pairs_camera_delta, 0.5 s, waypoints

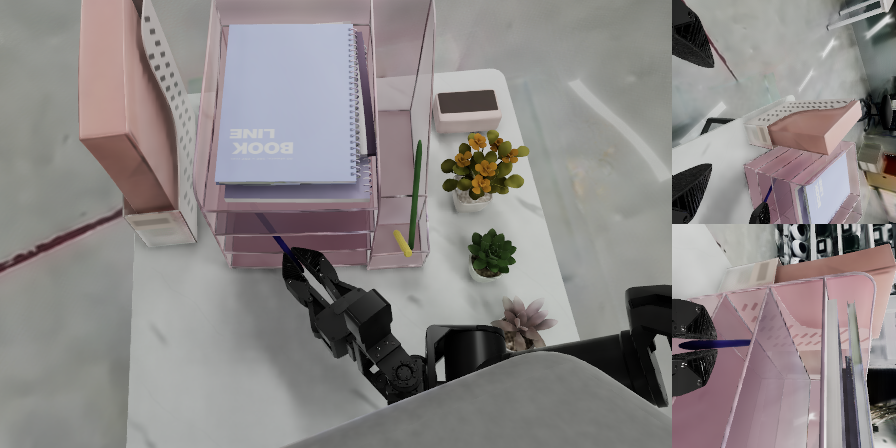R -64 48 827, -58 -61 54, 81 -53 27, 9. L -427 139 498, 21 -47 86, 97 24 -10, 92. Camera 885, 0 -41 -91

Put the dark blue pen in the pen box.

R: position x=+165 y=+74 z=-94 rotation rx=-29.1 ry=+11.0 rz=+11.9 grip=-6
